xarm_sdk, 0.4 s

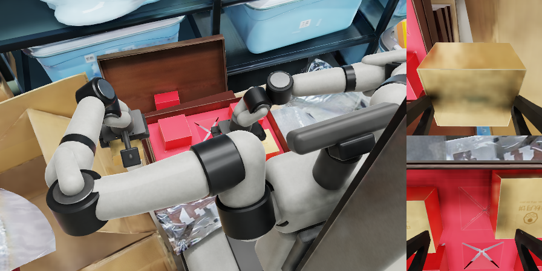R 287 30 80, 0 9 -100, 2 100 9, 88. L 367 312 145, 17 6 -98, 3 100 6, 75. Camera -263 322 1082, 51 -19 -84, -34 -94 0
right.set_servo_cartesian([287.1, 29.8, 80.4, 174.6, 0.0, 178.6])
right.set_gripper_position(836)
left.set_servo_cartesian([367.2, 312.2, 145.3, 176.4, 9.5, 177.5])
left.set_gripper_position(708)

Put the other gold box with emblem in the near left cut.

right.set_servo_cartesian([282.7, 50.3, 77.6, 175.7, -0.6, 178.5])
right.set_gripper_position(850)
left.set_servo_cartesian([367.0, 311.9, 145.3, 176.3, 9.4, 177.5])
left.set_gripper_position(672)
